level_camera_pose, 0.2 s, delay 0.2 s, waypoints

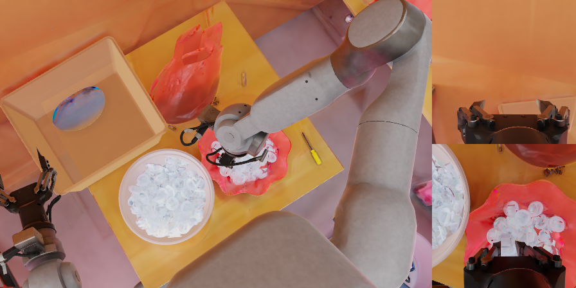R 43 1320 293, 0 100 -1, 59 1 81, 24. L -419 1106 248, -39 25 89, 91 -1 41, 88. Camera 1394, 0 97 24, 100 0 0
R511830323500600499559501581024 L395777312461525589591499541088

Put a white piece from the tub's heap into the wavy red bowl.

R511829324500600500560500580029
